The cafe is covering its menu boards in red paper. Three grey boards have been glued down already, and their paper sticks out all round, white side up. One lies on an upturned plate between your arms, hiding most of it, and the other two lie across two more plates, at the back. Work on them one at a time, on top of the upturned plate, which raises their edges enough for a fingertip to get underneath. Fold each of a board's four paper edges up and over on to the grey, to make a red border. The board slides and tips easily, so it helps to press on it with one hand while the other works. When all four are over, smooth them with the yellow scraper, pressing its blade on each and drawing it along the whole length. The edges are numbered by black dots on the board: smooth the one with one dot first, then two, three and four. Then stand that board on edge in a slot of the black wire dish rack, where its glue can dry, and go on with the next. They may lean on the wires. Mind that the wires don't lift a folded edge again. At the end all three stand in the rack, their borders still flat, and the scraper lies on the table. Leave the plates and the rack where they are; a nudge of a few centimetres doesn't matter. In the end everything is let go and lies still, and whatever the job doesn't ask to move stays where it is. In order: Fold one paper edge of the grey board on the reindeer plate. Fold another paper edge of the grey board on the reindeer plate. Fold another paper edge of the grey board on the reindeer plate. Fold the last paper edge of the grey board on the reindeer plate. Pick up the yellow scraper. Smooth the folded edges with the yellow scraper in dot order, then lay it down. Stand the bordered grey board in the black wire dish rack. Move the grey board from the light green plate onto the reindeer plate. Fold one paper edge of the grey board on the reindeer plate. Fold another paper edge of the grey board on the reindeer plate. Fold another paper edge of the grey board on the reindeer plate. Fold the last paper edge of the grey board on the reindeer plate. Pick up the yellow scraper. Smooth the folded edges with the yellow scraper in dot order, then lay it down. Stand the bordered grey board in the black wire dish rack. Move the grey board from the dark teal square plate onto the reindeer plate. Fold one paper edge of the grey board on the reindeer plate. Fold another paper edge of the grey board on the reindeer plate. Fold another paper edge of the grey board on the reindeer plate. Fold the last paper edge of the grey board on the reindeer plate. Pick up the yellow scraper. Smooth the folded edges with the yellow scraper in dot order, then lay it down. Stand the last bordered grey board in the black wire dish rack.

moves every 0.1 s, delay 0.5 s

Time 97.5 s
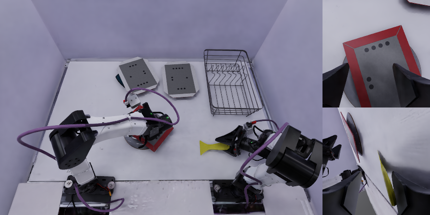C558 R569705336430550551542587473050 L469690356454554570583498556074

R515506495485503481500 L487497517494519498500
R516505496486503481500 L485498518493520498500
R515503498488502481500 L482498517493519498500
R512491500492502484500 L478495519494519497500
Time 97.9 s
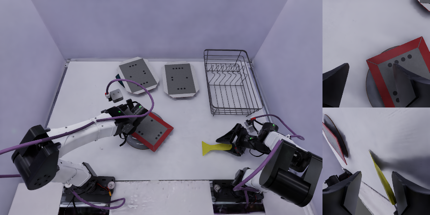C558 R571706334440568542557573463050 L455689358460560569587501549074

R508480501496502488500 L480494519494522497500
R506473503498502491500 L480495520494522496500
R505478503499502493500 L490495517497519496500
R501487501500500492500 L497491519499519496500
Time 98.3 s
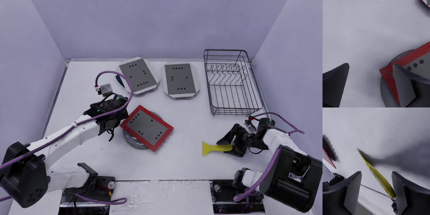C558 R573707332452582530568557454050 L443687362469567568592503539074

R498494500500498492500 L500488521501517496500
R497496501502497491500 L497485523502515496500
R499496504503498491500 L494486523502512496500
R501497505503499491500 L498489521501511496500
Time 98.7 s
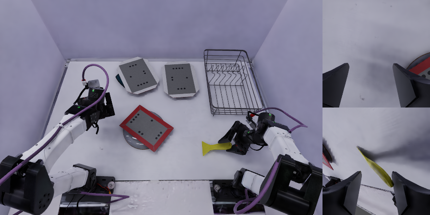C558 R574701332457585530571552453050 L431688363477574564596505529074

R502498505503499492500 L500491518501510496500
R503499505503500492500 L502492517501509497500
R503499506503500492500 L501492516501508497500
R503499506503500492500 L500492516501508497500
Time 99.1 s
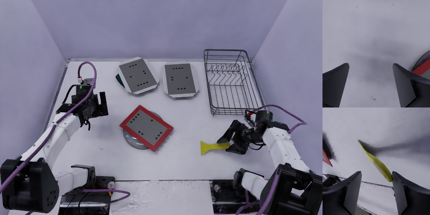C558 R571699330459587528575550456050 L427687365485575564598504519074

R503500506503500493500 L499492516501507497500
R504500506503501493500 L502492515501506497500
R505500506503501494500 L505493514502505497500
R506501506502502494500 L507493513502505497500
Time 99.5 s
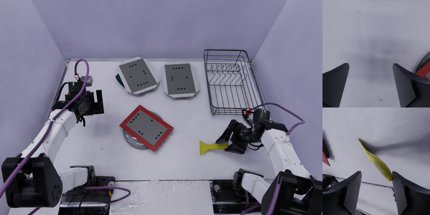C558 R570698330461587529578548459050 L424686367489577563599503513074

R506501507502502495500 L506494513503504497500
R506501506502502495500 L506494513503503497500
R506501506502502495500 L506493513503502498500
R505501506502501496500 L505493513503502498500
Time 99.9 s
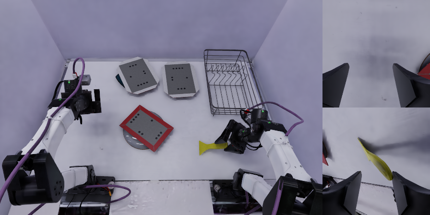C558 R569698330462588529579547461050 L422686367491578562599503510074

R504500506502501497500 L504494510503502499500
R503500506502501498500 L503496507
R502499504 L502498504
R501499503 L501498503
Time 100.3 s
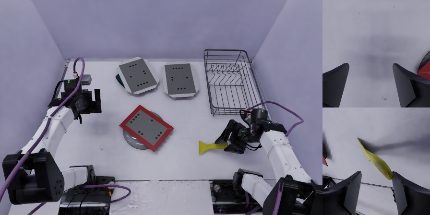C558 R570698330463588529579546461050 L423686368493578562600502509074

L500499502
hold
hold
R489498500504494495500
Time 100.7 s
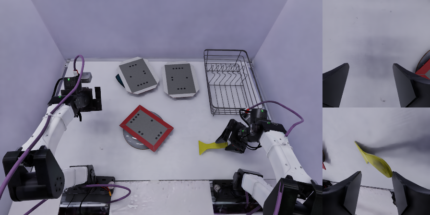C558 R571699331466589531580544460050 L424684370495577564600500507074

R479497500508489490500
R471496500512485486500
R472498501514487485500
R476502501513490484500
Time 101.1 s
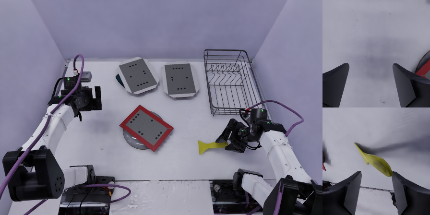C558 R571699331467589531581544460050 L424684371495576565600501507074

R479505501512491483500
R480505502513492482500
R482504504514492481500
R482502506515493481500
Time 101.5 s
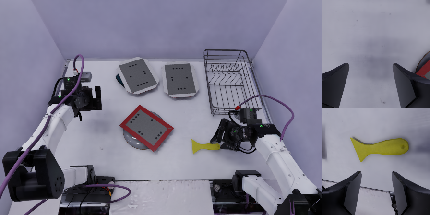C558 R561696331468588536590540482050 L424684371495576565600501507074

R483500508516493481500
R482496511518493482500
R480491513520492483500
R479488514521491484500
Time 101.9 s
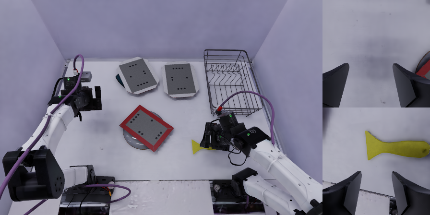C558 R551696328474587541596527504050 L424684371495576565600501507074

R479487513521490484500
R479488513521490484500
R480488511521489483500
R480488511521489483500
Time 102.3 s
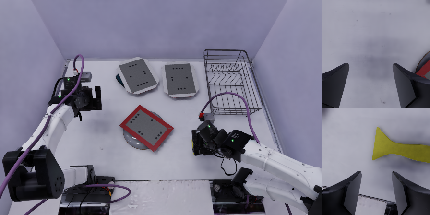C558 R544698326482586548597507522050 L424684371495576565600501507074

R480488510521488483500
R480488510521487482500
R480487509521486482500
R479486509521486482500
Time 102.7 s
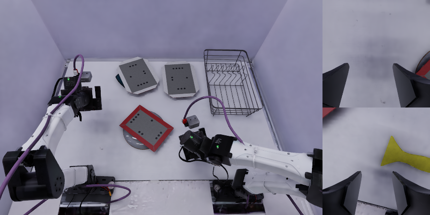C558 R536696326486581557593491536050 L424684371495576565600501507074

R480486509521486482500
R479486508521486482500
R479486507522485482500
R478485507522485482500
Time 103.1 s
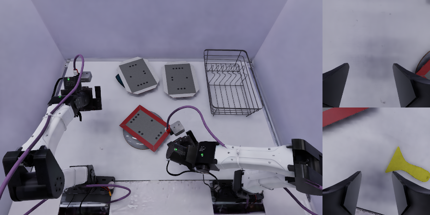C558 R527696325487573568582469548050 L424684371495576565600501507074

R478485507522485482500
R477484507522485482500
R476484506522485482500
R475484505522484482500
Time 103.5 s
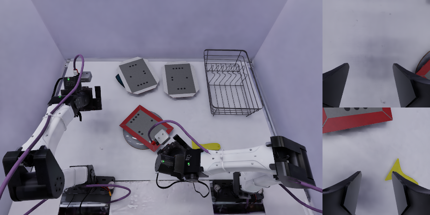C558 R521695324486565575569452555050 L424684371495576565600501507074

R474484505522484482500
R473484505522485482500
R472484504522485482500
R471484503522485482500
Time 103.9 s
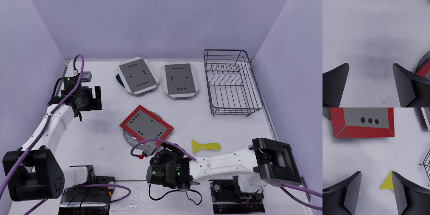C558 R512694323481554582547432556050 L424684371495576565600501507074

R471483503522485483500
R471484502522485483500
R473486502521485483500
R479497502519488483500
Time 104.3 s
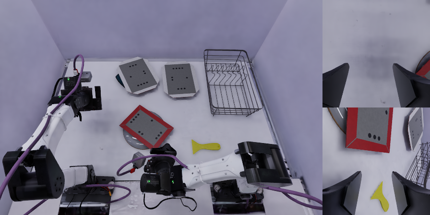C558 R505693323474546585527419552050 L424684371495576565600501507074

R485505502517490485500
R492516502513494490500
R499521502509498494500
R502521501506500498500
